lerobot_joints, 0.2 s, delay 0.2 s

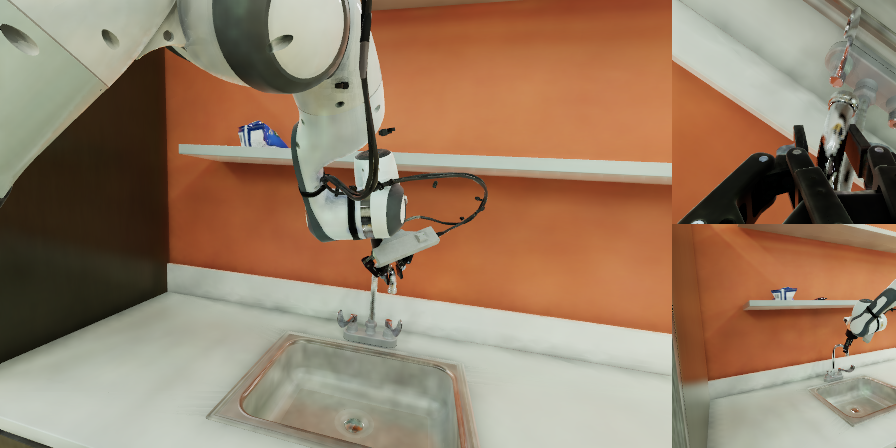R joints -50 40 31 -99 -38 164 -33, 741 -272 207, 53 -12 -84, -45 80 -39, 34. Camera -76 -352 454, 95 28 -15, 29 -96 5
{"j1.pos": -50.5, "j2.pos": 39.7, "j3.pos": 31.4, "j4.pos": -99.2, "j5.pos": -37.7, "j6.pos": 164.2, "j7.pos": -33.4, "grip.pos": 38}

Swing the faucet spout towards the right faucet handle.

{"j1.pos": -50.7, "j2.pos": 39.8, "j3.pos": 31.0, "j4.pos": -99.0, "j5.pos": -38.9, "j6.pos": 164.5, "j7.pos": -32.3, "grip.pos": 39}
